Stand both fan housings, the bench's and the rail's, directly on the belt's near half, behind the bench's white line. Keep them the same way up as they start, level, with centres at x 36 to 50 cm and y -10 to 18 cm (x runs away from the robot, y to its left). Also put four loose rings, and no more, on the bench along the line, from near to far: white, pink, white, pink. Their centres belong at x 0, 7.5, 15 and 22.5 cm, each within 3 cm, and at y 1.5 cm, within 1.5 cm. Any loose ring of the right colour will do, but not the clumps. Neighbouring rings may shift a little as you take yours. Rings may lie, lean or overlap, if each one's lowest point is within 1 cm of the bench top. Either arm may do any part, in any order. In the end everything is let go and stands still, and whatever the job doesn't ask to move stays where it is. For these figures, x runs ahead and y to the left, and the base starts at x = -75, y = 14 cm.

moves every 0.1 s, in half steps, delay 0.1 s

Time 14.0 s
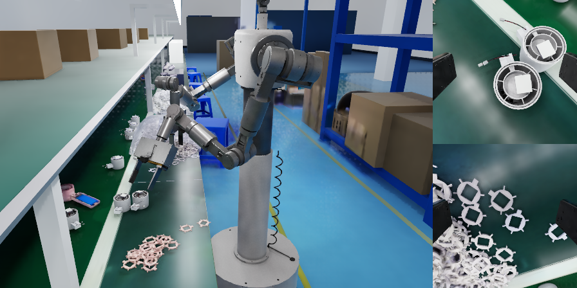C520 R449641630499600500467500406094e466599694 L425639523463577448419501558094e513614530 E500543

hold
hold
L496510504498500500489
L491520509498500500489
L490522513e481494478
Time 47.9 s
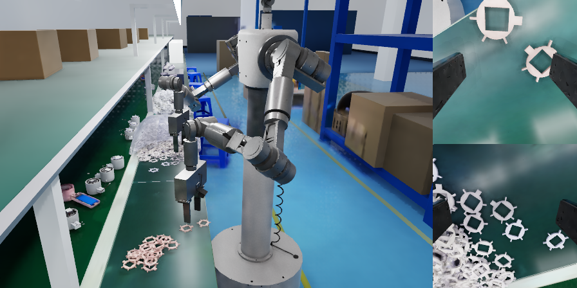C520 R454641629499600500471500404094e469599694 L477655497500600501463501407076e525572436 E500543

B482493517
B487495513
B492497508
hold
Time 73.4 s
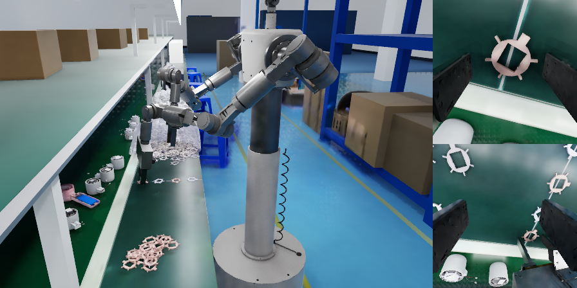C520 R444630613488598486535491407063e469595686 L414658579483598506531512406063e491579528 E500543

L567438469
L577440460
L577440460
L543468476
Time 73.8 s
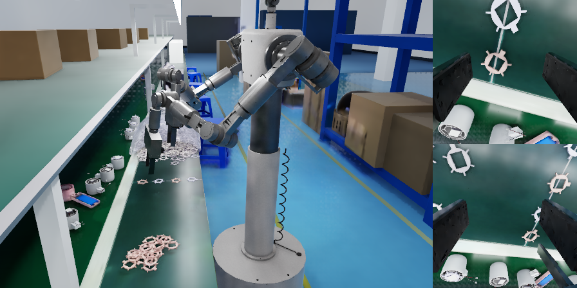C520 R444630613488598486534491407063e470595686 L426644574483598507531512406063e494585518 E500543

L510496492e510512500
Le507508507
hold
hold
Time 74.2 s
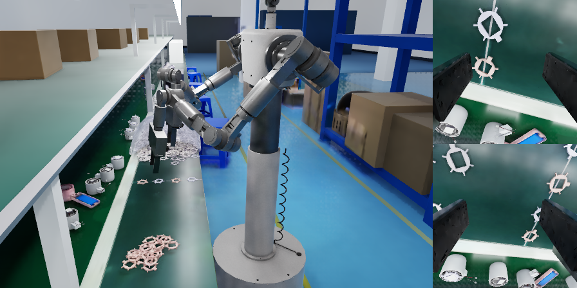C520 R444630613488598486535491407063e469595685 L430642571483598506532512406063e497588515 E500543

hold
hold
hold
hold
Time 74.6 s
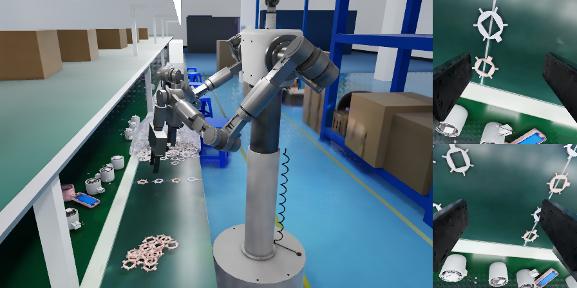C520 R444630613488598486535491407063e469595685 L430642571483598506532512406063e497588515 E500543

hold
hold
hold
hold
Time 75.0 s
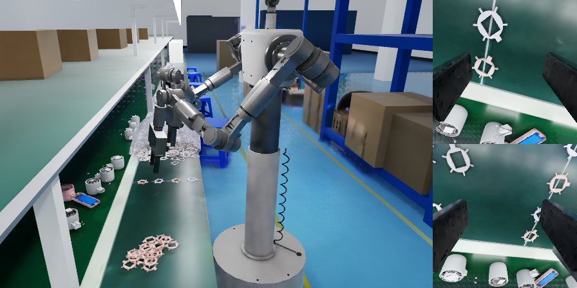C520 R444630613488598486535491407063e469595685 L430642571483598506532512406063e497588515 E500543

hold
hold
hold
hold
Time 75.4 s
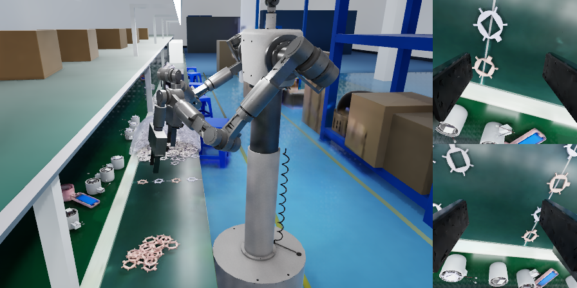C520 R444630613488598486535491407063e469595685 L430642571483598506532512406063e497588515 E500543

done
